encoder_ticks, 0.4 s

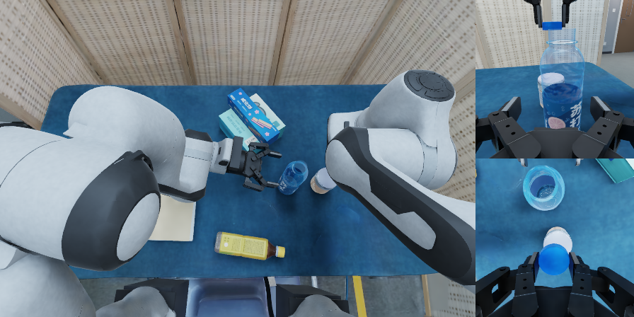R joints 12 -20 -14 -151 -6 131 -126, 402 -263 218, 0 1 -100, 99 -11 0, 37. L joints -14 28 -5 -133 -98 106 117, 412 -118 117, -9 -98 -19, -100 10 -3, 85. Camera 154 5 838, 37 0 -93, 5 -100 2
2180,1821,1891,330,1981,3543,615,37,1894,2361,1994,535,939,3257,3380,85

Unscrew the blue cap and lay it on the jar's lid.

2179,1930,1860,300,1996,3682,591,0,1924,2301,2013,489,984,3222,3342,85
